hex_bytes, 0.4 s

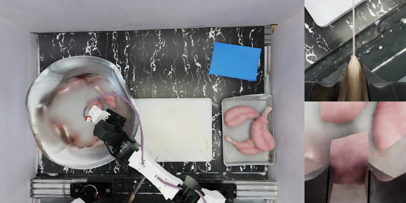R -192 813 -99, -48 79 38, 61 -1 79, 44. L -93 748 -428, 41 64 65, 84 1 -54, 20. Camera 852, -1 100 -2, 100 1 0

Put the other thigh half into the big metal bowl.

8007FF7FB7FD808804FFF800800800800800800FFF
